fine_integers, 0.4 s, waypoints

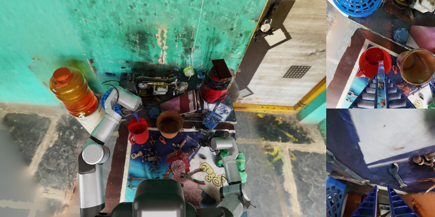R 519 -293 39, 39 23 -89, -53 85 -2, 21. L 568 125 332, 30 2 -95, 39 -92 10, 13. Camera 33 -45 1310, 50 1 -87, -1 -100 -1
51916,-29321,3913,-7506,25714,1525,2145,56826,12461,33218,29995,6315,4750,1322

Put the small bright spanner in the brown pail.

51257,-27616,3659,-12497,25592,1916,2058,56820,12478,33250,29994,6326,4750,0
